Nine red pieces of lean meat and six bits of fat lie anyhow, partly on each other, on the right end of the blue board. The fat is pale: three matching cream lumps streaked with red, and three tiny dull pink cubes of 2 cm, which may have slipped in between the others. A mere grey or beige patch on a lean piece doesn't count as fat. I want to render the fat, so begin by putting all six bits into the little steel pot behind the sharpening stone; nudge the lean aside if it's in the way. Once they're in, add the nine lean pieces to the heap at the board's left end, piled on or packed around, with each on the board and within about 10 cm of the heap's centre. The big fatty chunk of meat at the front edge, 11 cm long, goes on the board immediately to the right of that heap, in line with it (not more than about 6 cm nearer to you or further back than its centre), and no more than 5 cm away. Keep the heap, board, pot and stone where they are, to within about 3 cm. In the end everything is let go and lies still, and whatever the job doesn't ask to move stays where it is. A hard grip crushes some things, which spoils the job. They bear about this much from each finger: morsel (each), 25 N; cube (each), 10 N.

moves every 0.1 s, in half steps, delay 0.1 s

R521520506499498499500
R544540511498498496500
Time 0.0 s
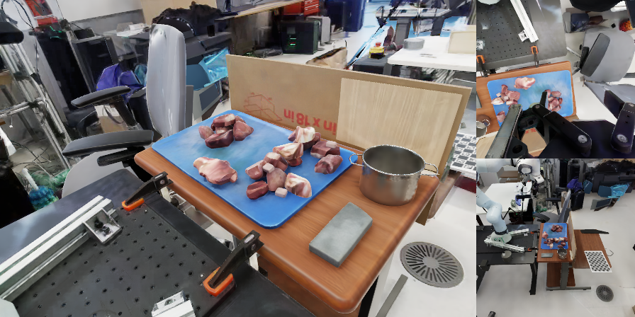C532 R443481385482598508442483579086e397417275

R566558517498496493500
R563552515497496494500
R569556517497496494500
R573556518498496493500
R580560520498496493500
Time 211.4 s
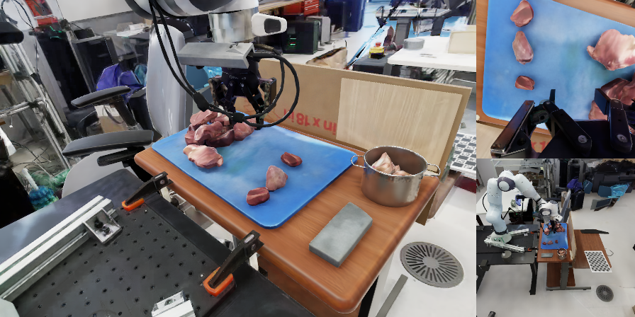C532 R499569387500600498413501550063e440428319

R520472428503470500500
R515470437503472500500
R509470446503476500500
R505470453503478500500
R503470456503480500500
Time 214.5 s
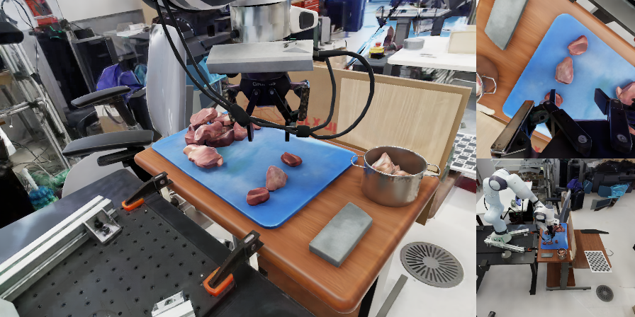C532 R508565366500600500402500521063e439423309

R504502504
hold
hold
hold
hold
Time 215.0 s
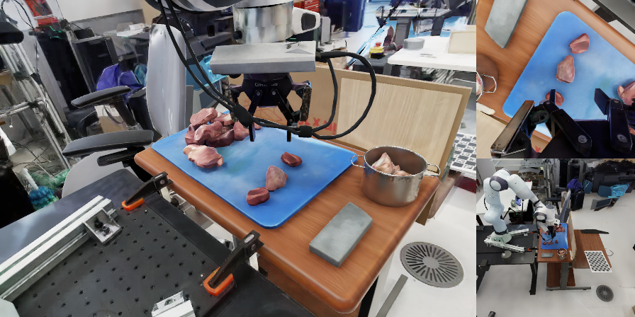C532 R509566367500600500402500521063e441424310

hold
R502518489499506499500
R508540480499510499500
R509562476499514499500
R510572477500514497500
R512562484501512496500
R511556491503508494500
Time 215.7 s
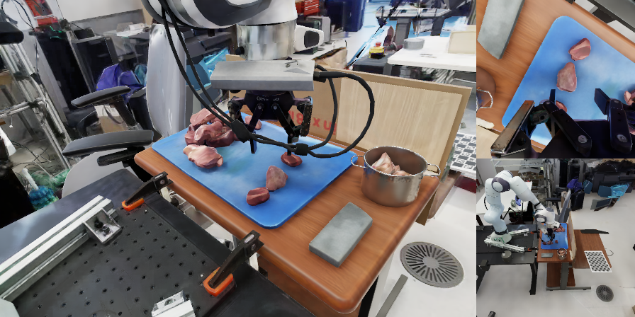C532 R509573364498600498404499527063e444426312

R511546497503504494500
R511538500503502494500
R511532500503502494500
R513528501503500494500
R514526502504500493500
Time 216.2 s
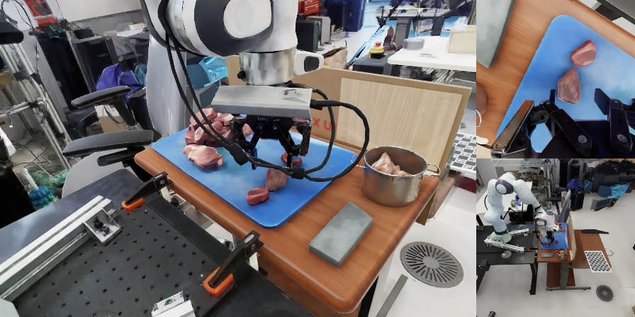C532 R508580363497600498405498530063e448430315

R514524502504500493500
R513524501503500494500
R513522501503500494500
R513516501503500494500
R513512501503500494500
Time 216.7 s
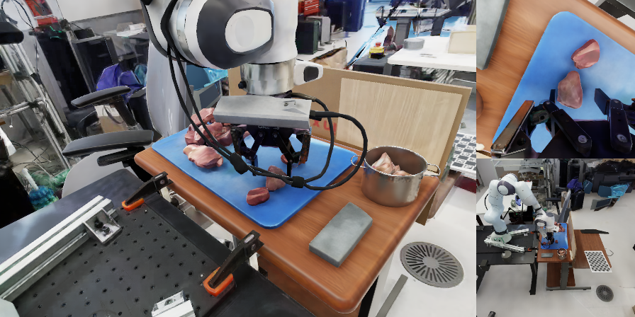C532 R508584363498600498405498530063e450431316

R513506501503500494500
R513504501503500494500
R513502501504500493500
R513504501503500494500
R510504498
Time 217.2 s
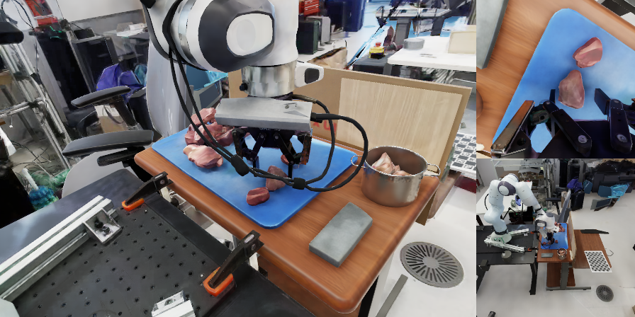C532 R509585363498600499405499530063e451432317

R504504496
R501502496
hold
hold
R497498497
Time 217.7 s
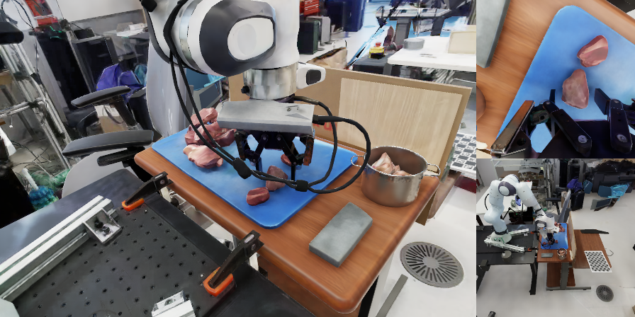C532 R510585363500600499405500530063e451433317

R497498497
hold
hold
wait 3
R500498500501500499460
R500498500501500499460
